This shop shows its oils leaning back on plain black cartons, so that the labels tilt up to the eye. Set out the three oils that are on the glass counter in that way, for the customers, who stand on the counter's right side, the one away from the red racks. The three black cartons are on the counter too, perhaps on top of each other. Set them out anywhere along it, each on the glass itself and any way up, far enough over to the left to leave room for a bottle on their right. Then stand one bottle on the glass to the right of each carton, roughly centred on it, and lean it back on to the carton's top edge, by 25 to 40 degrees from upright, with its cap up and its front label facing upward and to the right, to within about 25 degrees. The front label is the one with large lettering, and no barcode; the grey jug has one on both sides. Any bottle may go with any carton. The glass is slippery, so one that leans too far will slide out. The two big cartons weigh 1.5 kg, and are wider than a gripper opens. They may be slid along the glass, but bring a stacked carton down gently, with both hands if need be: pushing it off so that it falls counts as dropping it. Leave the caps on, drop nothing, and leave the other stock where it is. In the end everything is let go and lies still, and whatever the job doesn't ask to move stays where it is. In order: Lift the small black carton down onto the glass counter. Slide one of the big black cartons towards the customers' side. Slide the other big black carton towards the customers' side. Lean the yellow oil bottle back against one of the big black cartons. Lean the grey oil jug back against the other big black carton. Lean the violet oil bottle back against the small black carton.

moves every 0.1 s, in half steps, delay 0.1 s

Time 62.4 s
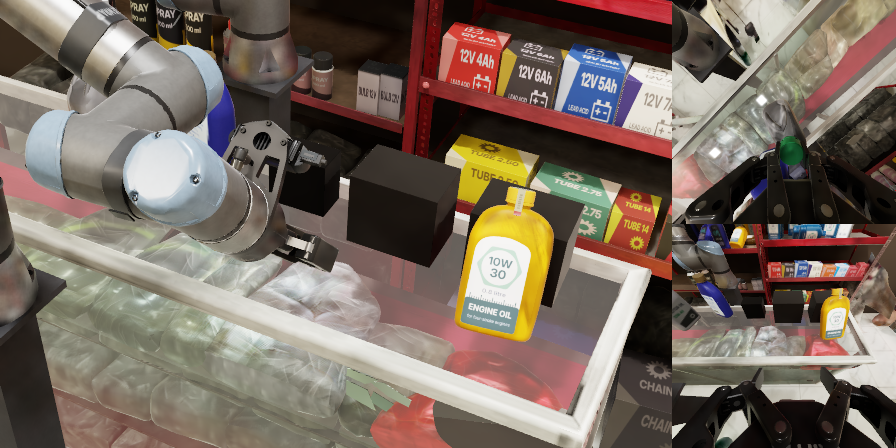C537 R492666457530574561590500456087 L415670580500600500465500594034

L565494434500530500490
L586492419500536500490
L603490409500542500490
L619490404500546500490
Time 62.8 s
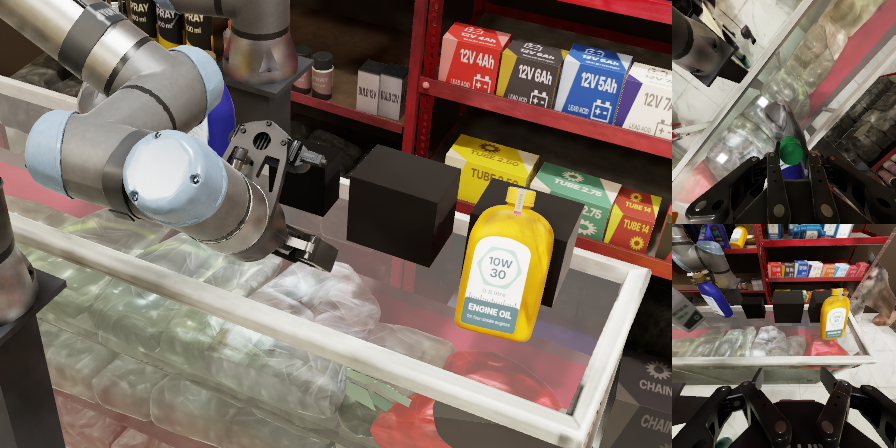C537 R492666457530574561590500456087 L422669573500600500476500597034

L632490403500550500490
L643490406500552500490
L648492412500552500490
L648492422500550500490
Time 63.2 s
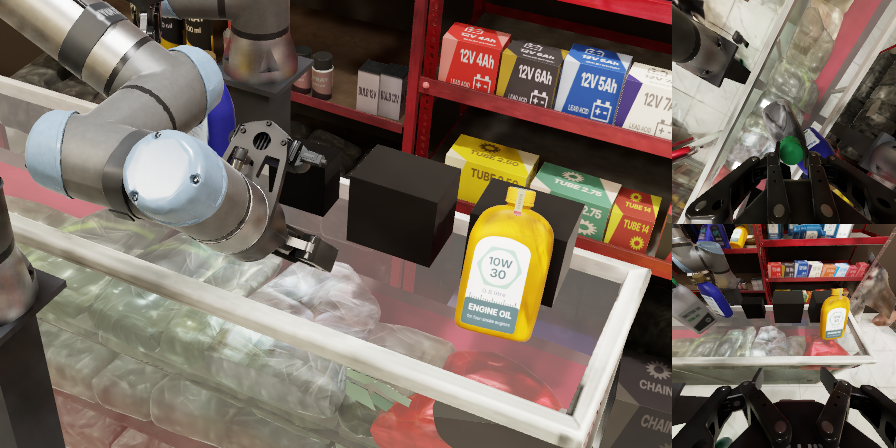C537 R492666457530574561590500456087 L439668560500600499498501600034

L641494432502546501490
L627494444502540501490
L608496457502534501490
L580498472502524501490
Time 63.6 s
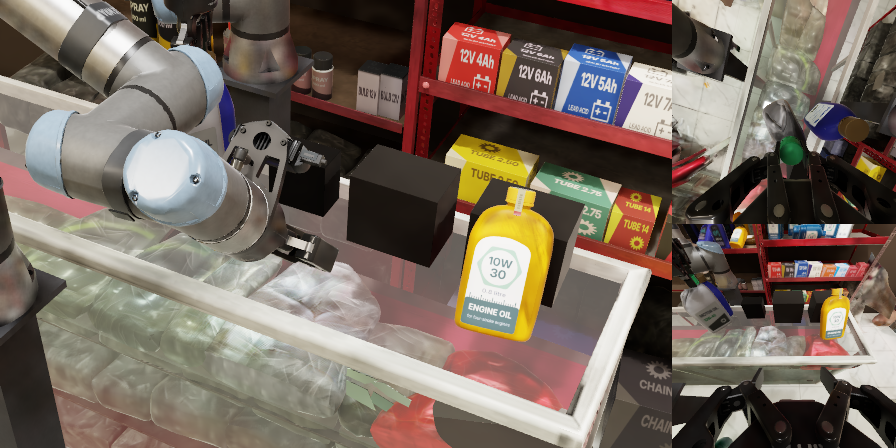C537 R492666457530574561590500456087 L454667553500600499515501599034

L552500483500516500490
L529502491500508500490
L514502495
L507502497
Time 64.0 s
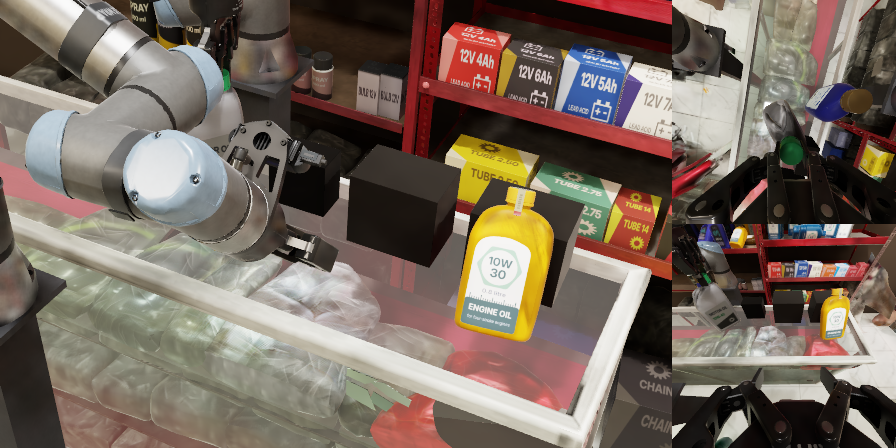C537 R492666457530574561590500456087 L462667550500600499523501597034

hold
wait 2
L502502497502502501490
L509504487500506503490
L523508475497510508490
